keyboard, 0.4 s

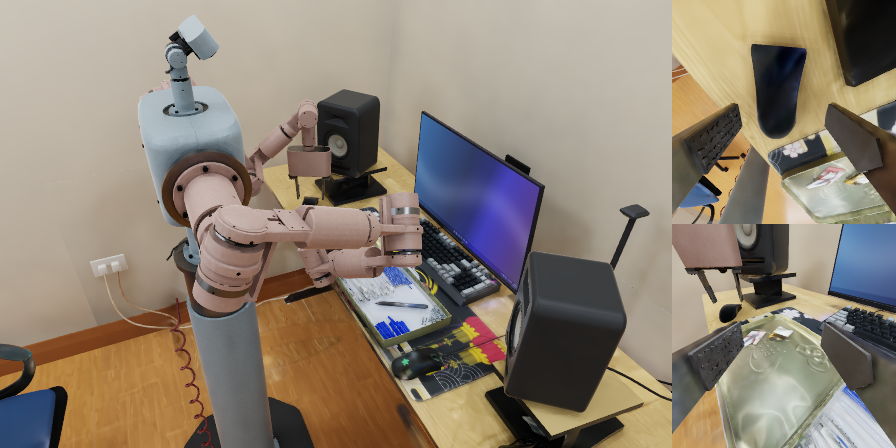R 40 841 1179, 21 26 94, 98 1 -22, 75. L -92 893 1490, 0 100 -2, 100 0 -6, 82. Camera 953, 0 56 83, 100 0 0

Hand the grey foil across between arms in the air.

L> d75 r45 s93 k7 e5 j2 x1
